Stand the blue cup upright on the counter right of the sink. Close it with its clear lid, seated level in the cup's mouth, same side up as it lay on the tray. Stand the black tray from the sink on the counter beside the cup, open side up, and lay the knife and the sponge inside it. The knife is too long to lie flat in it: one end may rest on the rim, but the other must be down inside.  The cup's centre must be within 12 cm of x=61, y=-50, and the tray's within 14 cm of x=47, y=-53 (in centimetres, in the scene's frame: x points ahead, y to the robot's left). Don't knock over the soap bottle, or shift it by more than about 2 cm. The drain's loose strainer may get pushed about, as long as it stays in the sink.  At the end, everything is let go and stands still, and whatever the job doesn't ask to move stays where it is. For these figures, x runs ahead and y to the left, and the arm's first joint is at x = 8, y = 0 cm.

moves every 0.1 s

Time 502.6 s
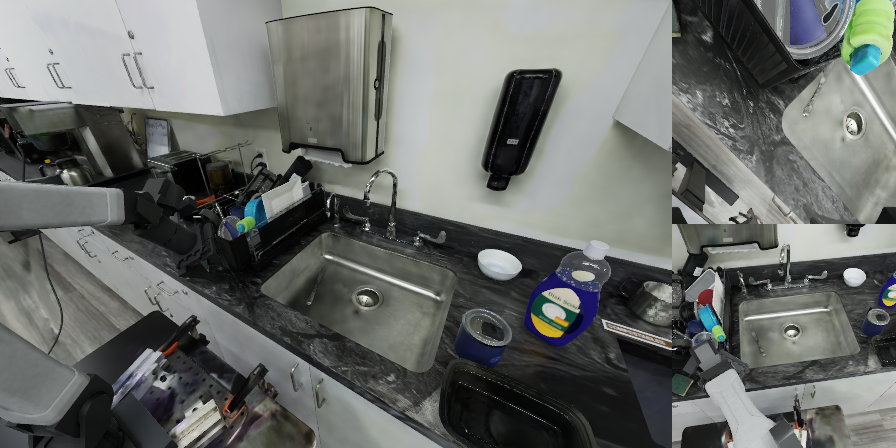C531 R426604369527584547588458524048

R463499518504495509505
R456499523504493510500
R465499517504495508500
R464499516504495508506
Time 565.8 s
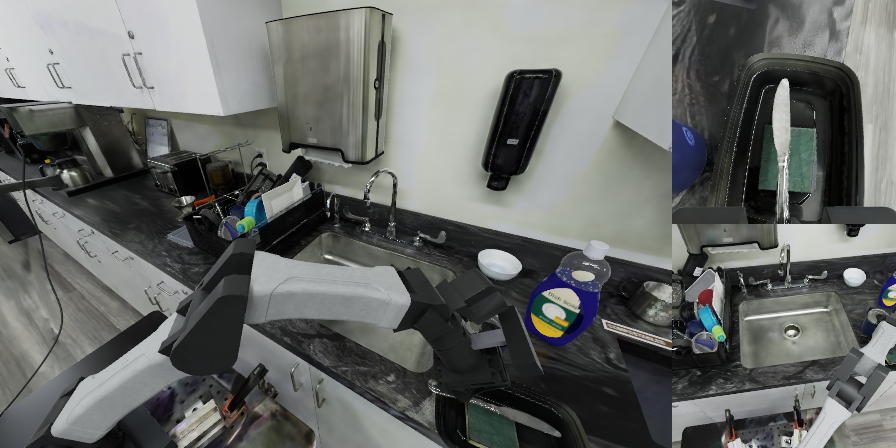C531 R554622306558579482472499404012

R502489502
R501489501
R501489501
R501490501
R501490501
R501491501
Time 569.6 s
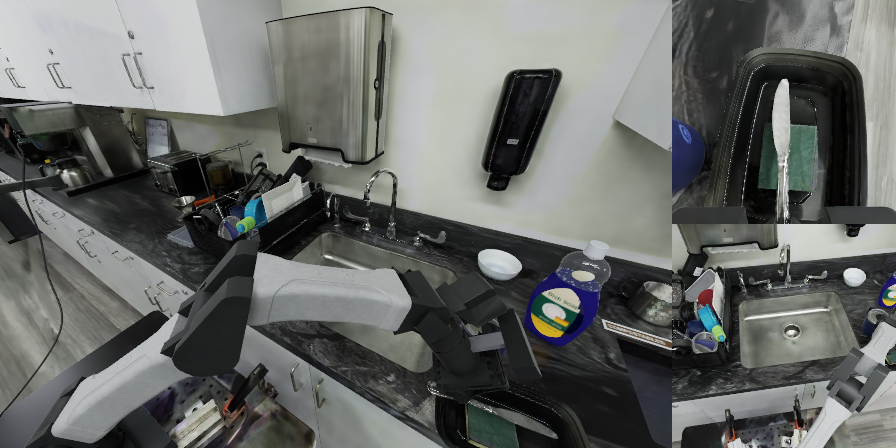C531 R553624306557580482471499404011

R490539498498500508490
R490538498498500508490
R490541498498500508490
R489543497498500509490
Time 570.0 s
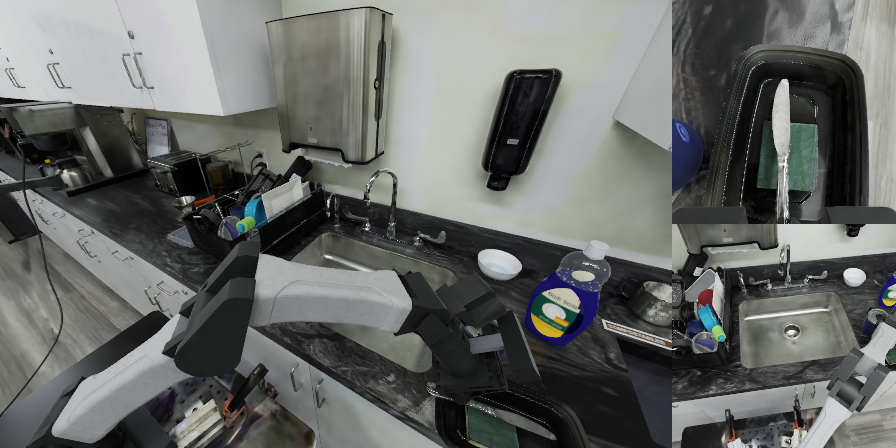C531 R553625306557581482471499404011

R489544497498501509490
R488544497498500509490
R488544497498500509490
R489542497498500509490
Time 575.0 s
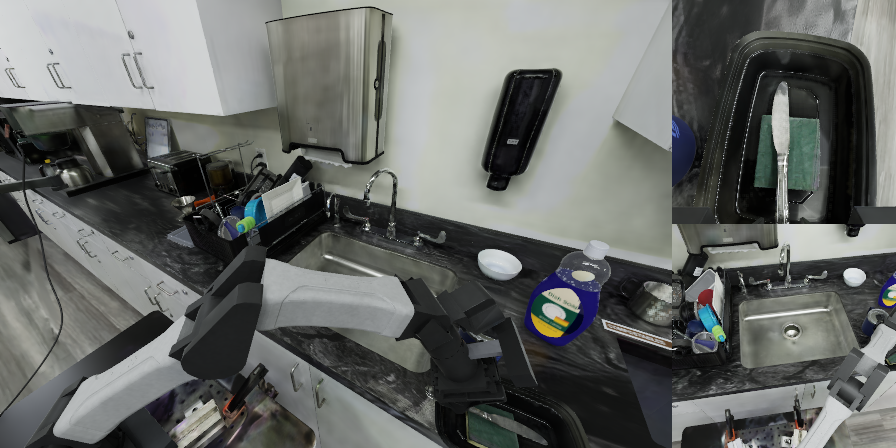C531 R553629306555582482472498404030

R503447501502499490500
R501428501502497488500
R505426501502497487500
R494430500501492488500
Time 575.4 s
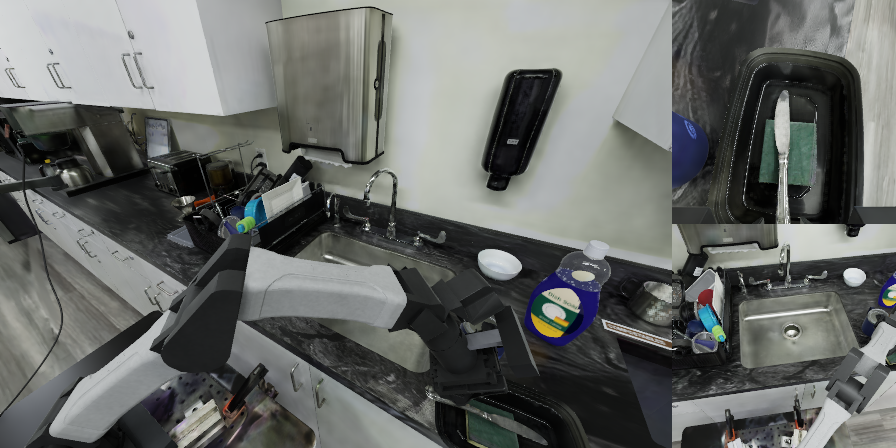C531 R552620307559579484473501404030

R479444498499488492500
R467458495498486497500
R478464496498488497500
R483465495498489496500
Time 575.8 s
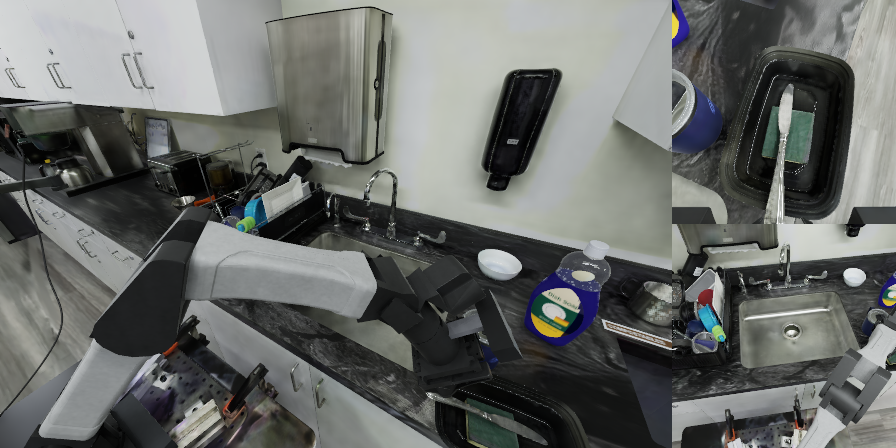C531 R544614307561579490483501401030

R485465495498490495500
R484465495499491495500
R488464495499492494500
R491465496499493494500
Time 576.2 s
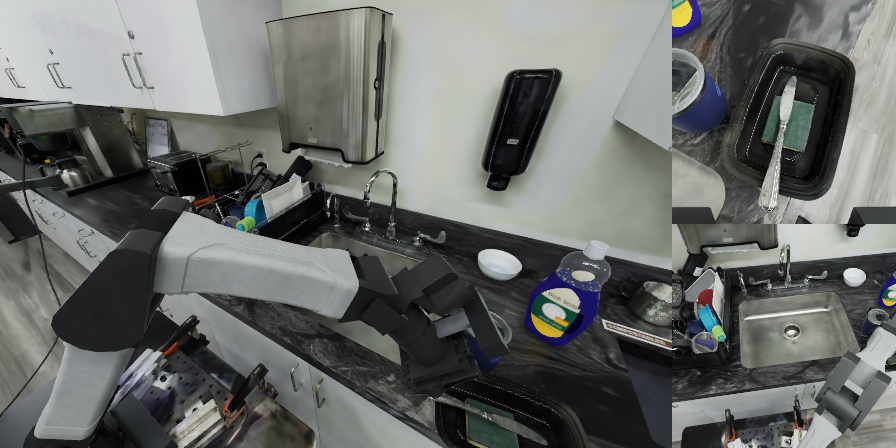C531 R538612306561579494491500400030

R492467496499493495500
R492469496499494495500
R492470495499495495500
R492470495499495494500
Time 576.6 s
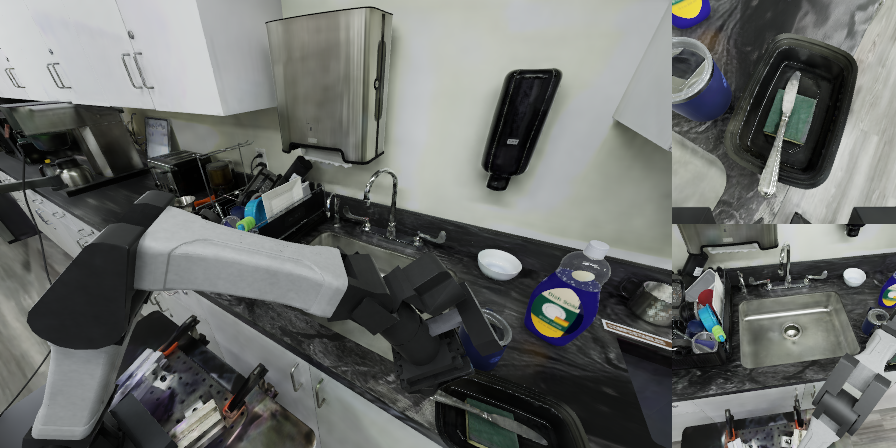C531 R535611306560580497495499400030

R495469496499496494500
R497470496499497494500
R500471496500497494500
R499473496500498494500
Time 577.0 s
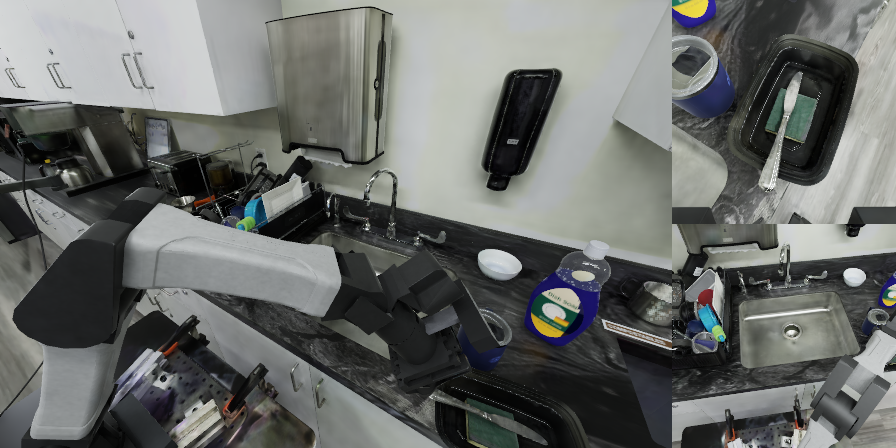C531 R534610305561580498498499400030

R500473496500498495500
R500473496500499494500
R501474497500499495500
R501482498500499496500
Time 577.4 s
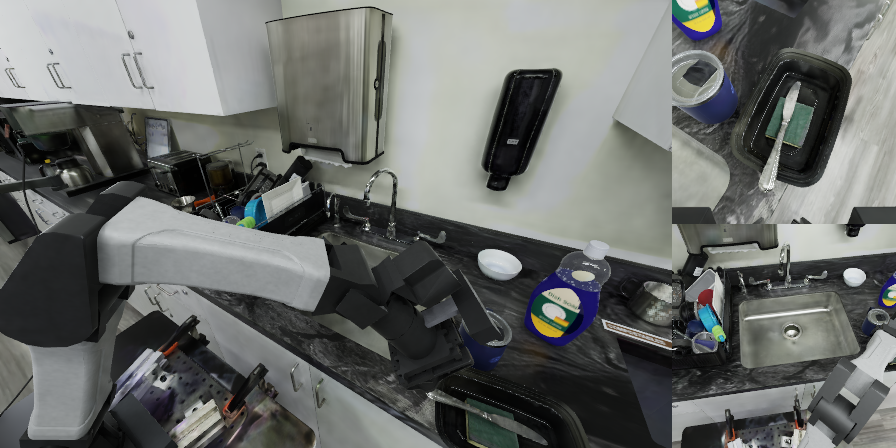C531 R534604305564577499499499400030

R500494499
R500502500
R500504500
R500504500
R500504500
R500504500
R500504500
R500504500
R500504500
R500504500
R500504500
R500504500
R500503500
R500503500
R500503500
R500503500
R500503500
R500503500
R500503500
R500503500
R500503500
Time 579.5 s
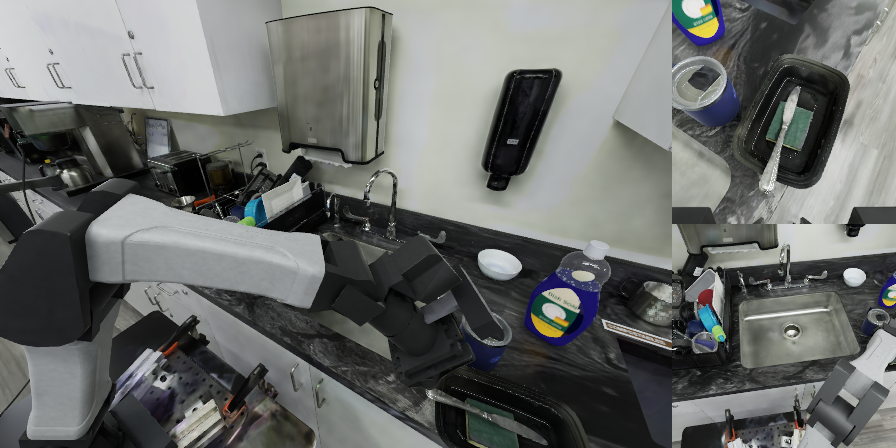C531 R534603305565576499499499400030

R500502500
hold
hold
hold
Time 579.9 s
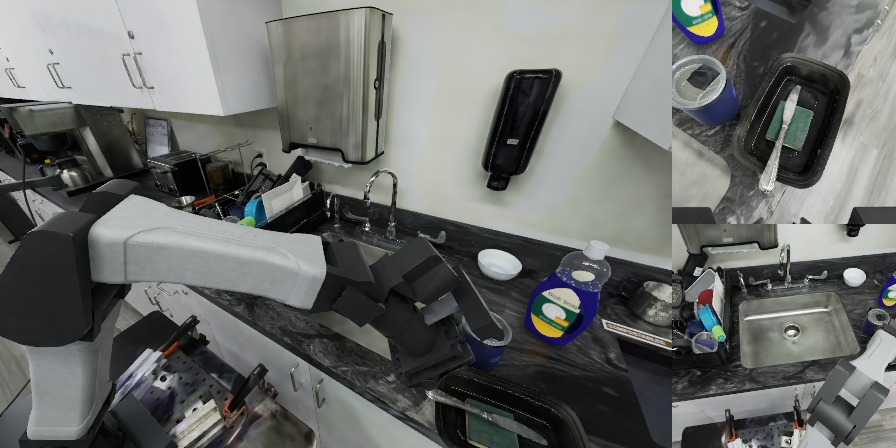C531 R534603305565576499499499400030

hold
hold
hold
hold
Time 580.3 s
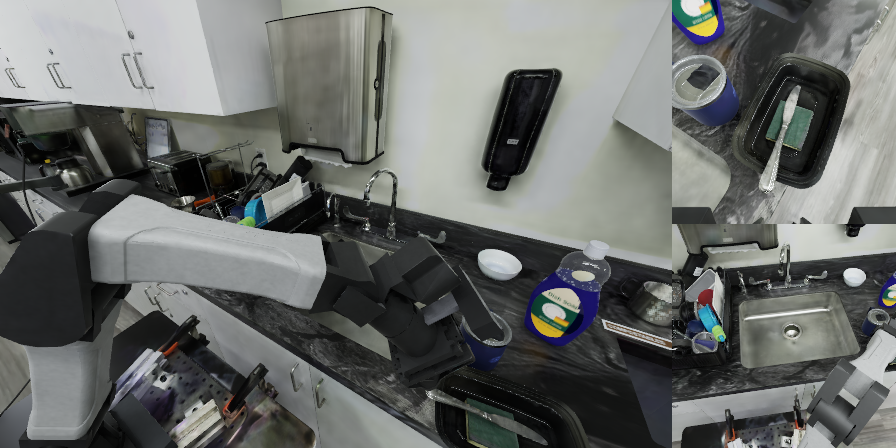C531 R534603305565576499499499400030

done
